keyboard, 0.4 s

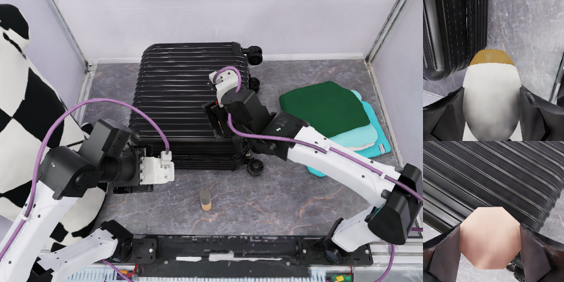R 3 699 469, -42 52 75, 86 -4 51, 63. L -211 711 321, 38 86 35, 3 36 -93, 53. Camera 969, -3 87 49, 100 4 0

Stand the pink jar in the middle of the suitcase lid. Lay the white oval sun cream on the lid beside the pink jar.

R> a18 f2 w43 q2 x41 L> r20 w4 i1 q5 l6 x11
